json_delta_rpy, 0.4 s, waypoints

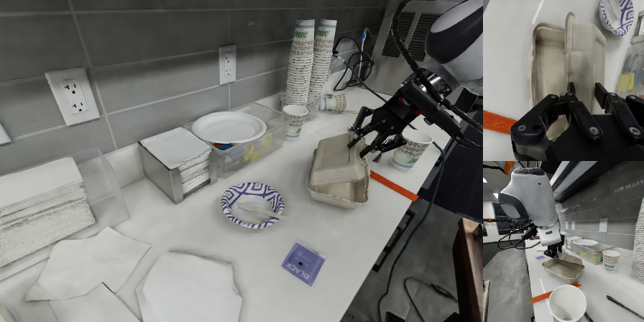R 444 -114 129, 45 34 -83, 85 13 51, 36. Camera 431 503 455, 42 -70 -57, -85 -53 3

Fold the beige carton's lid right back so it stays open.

{"arm": {"position": {"x": -9.4, "y": 6.2, "z": 6.5}, "rotation": {"roll": 0.9, "pitch": 0.4, "yaw": -0.1}, "grip": 0.00}}
